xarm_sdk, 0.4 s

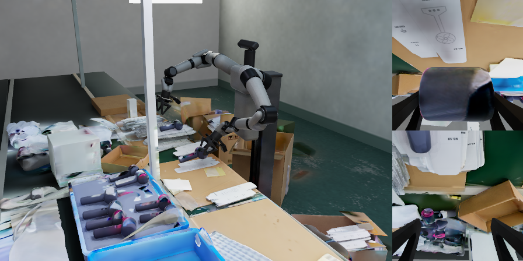R 413 -333 242, 34 2 -94, -11 99 -2, 77. L 275 50 102, 69 -1 -72, 2 100 0, 65. Camera 928 1691 869, -33 -88 -34, -94 35 0
right.set_servo_cartesian([412.7, -332.6, 241.8, -179.0, 20.2, -173.6])
right.set_gripper_position(726)
left.set_servo_cartesian([275.4, 50.0, 102.1, -179.9, 43.8, 179.2])
left.set_gripper_position(611)

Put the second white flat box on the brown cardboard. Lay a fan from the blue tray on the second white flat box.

right.set_servo_cartesian([409.9, -347.3, 244.2, -179.9, 19.7, -173.9])
right.set_gripper_position(733)
left.set_servo_cartesian([252.1, 13.8, 67.6, -179.6, 43.3, 179.7])
left.set_gripper_position(560)
